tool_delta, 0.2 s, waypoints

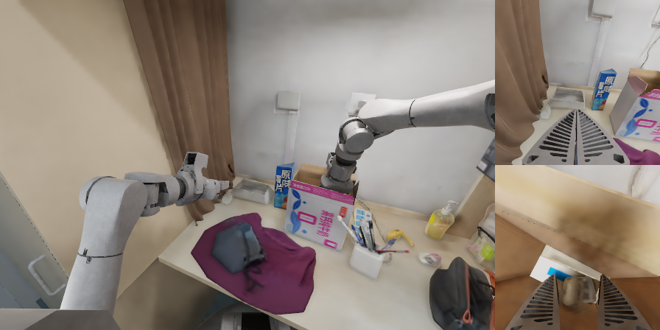R 306 503 619, 2 97 26, 100 0 -10, 77. L -76 386 599, 41 45 79, 91 -12 -40, 0. Base. Camera 647, 0 46 89, 100 0 0

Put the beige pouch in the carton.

R498500498500500499502 L500500500 B500500500
